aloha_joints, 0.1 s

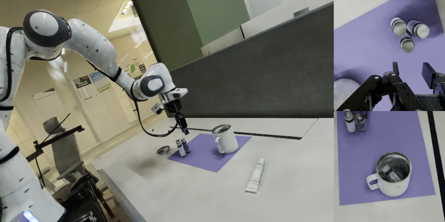R joints 3 39 0 -109 1 149 25, 632 30 111, 3 -1 -100, 39 92 0, 42. Camera 180 -693 407, 48 86 -19, 77 -51 -39
[0.060, 0.684, -0.006, -1.900, 0.011, 2.609, 0.429, 0.47]

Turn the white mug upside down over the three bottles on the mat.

[-0.056, 0.595, 0.035, -2.017, -0.005, 2.677, 0.168, 0.47]
